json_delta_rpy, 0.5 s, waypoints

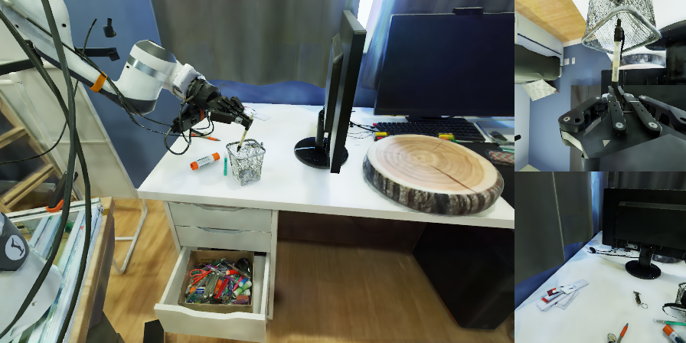R 471 319 198, 69 -62 -38, 67 74 -1, 10. Camera 311 -322 500, 23 78 -58, 96 -29 0

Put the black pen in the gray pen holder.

{"arm": {"position": {"x": 5.9, "y": 1.6, "z": -48.8}, "rotation": {"roll": -0.1, "pitch": -0.2, "yaw": -0.1}, "grip": 0.00}}
